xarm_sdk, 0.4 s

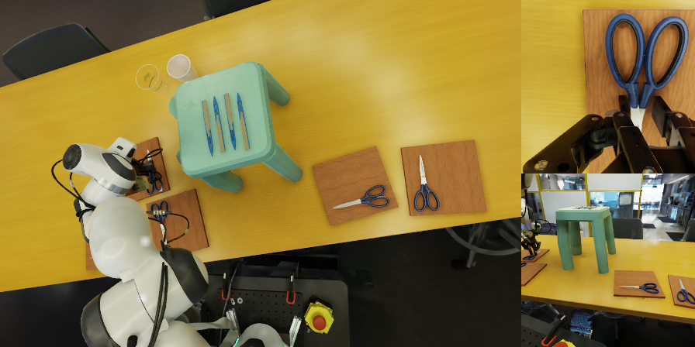R 562 441 27, 0 0 -100, -30 95 0, 24. Camera 452 -196 965, 11 22 -97, 3 -98 -22
arm.set_servo_cartesian([562.5, 441.2, 27.0, 179.7, 0.0, -162.2])
arm.set_gripper_position(244)

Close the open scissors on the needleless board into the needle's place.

arm.set_servo_cartesian([564.8, 438.6, 28.9, 179.9, 0.0, -162.2])
arm.set_gripper_position(423)
